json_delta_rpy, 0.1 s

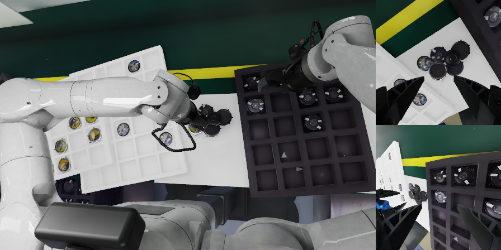R 359 -228 114, -6 54 -84, 8 -84 -54, 75. L 289 10 82, -1 0 -100, -50 -87 0, 75. Camera 143 -197 865, 15 27 -95, 4 -96 -27

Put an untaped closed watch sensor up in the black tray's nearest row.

{"left": {"position": {"x": 2.5, "y": 0.5, "z": -6.0}, "rotation": {"roll": -1.8, "pitch": -2.5, "yaw": 0.0}, "grip": 0.71}}
